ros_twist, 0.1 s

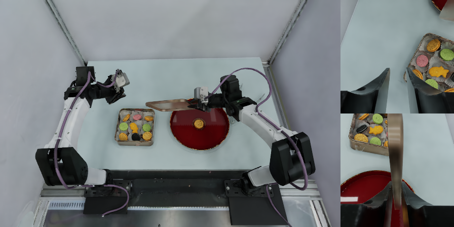R 311 -59 216, 15 94 -31, 93 -2 37, 12. L 363 236 242, 54 -63 -56, -84 -43 -32, 26. Camera -175 0 967, 51 3 -86, 1 -100 -3

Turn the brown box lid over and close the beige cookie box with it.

right_twist: {linear: {x: -0.001, y: 0.080, z: -0.013}, angular: {x: -0.19, y: -0.61, z: 0.34}}
right_gripper: {position: 0.000}
left_twist: {linear: {x: -0.081, y: 0.112, z: -0.055}, angular: {x: -0.09, y: 0.38, z: 0.46}}
left_gripper: {position: 0.026}
